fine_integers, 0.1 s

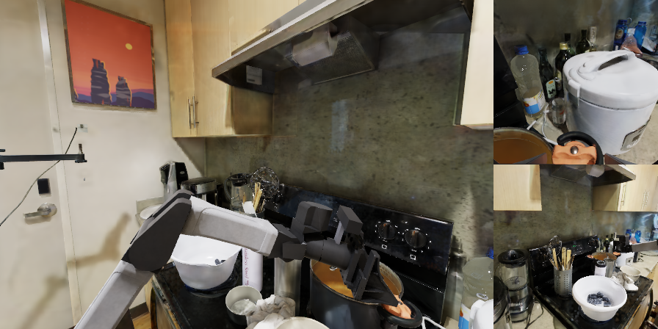R 496 -389 198, 46 -86 -22, -88 -47 0, 67. Camera 11 -435 517, 73 67 -12, 67 -74 0
49554,-38926,19809,17613,-10524,14026,6674

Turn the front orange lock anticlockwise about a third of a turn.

50807,-41020,18394,17500,-10494,13978,6659
